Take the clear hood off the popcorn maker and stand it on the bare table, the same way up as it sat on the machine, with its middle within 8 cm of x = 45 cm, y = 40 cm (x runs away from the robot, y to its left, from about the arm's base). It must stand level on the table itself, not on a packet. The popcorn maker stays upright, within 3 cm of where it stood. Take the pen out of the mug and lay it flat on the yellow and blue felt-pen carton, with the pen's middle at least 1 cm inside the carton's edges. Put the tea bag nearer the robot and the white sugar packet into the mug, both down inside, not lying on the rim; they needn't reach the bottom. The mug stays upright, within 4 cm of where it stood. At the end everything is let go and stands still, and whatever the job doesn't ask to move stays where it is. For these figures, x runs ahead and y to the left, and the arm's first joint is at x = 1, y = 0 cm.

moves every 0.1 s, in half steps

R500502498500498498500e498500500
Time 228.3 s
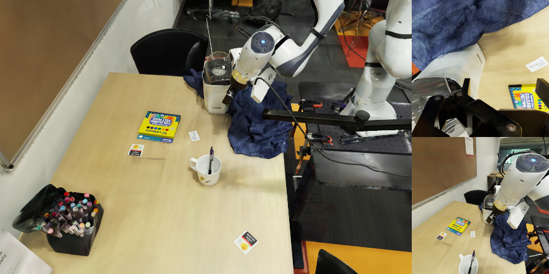C547 R521695480481590540451527417088e622561471

R499506496503492495500e492504500
R497514489507484489500e482508500
R492524484511474482500e469514501
R488532481515464475500e456520501
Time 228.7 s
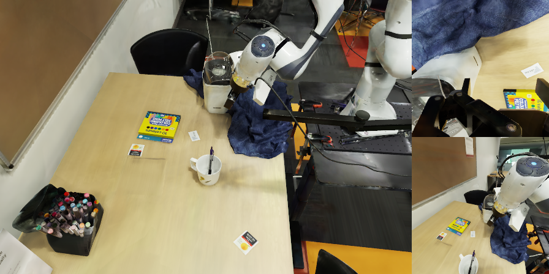C547 R522698477482590540459530414088e620562471

R482540475516454469500e444528502
R475548467517446465500e433536506
R471554460518438461500e425542510
R469558451517432457500e418550515
